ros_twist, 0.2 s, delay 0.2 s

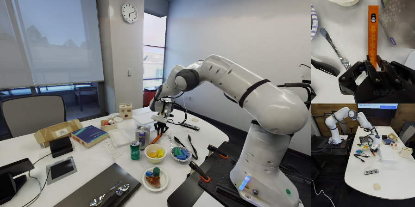R 637 -119 44, -4 20 -98, 95 30 2, 27. Camera -1 556 657, 68 -65 -34, -68 -73 4

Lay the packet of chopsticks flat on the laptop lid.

twist: {linear: {x: -0.069, y: 0.058, z: 0.107}, angular: {x: -0.01, y: -0.02, z: -0.02}}
gripper: {position: 0.000}
